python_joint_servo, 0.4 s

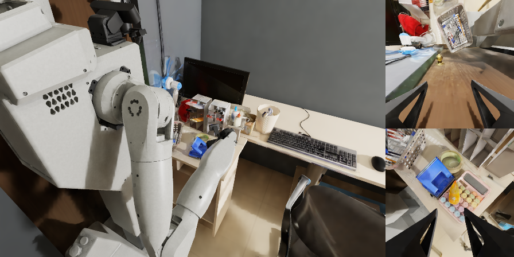R joints 29 -18 -20 133 32 -43 81, 337 -290 102, 40 42 -82, 73 -68 1, 54. L joints 2 190 -5 -125 97 -10 58, 393 213 489, -1 -3 -100, -100 1 1, 89. Camera -375 -568 832, 68 38 -62, 49 -87 0
right.servo_j([0.503, -0.316, -0.352, 2.323, 0.563, -0.752, 1.410])
right.gripper.move(0.054)
left.servo_j([0.034, 3.321, -0.085, -2.187, 1.689, -0.181, 1.010])
left.gripper.move(0.089)

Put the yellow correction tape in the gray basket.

right.servo_j([0.489, -0.320, -0.340, 2.288, 0.566, -0.744, 1.404])
right.gripper.move(0.055)
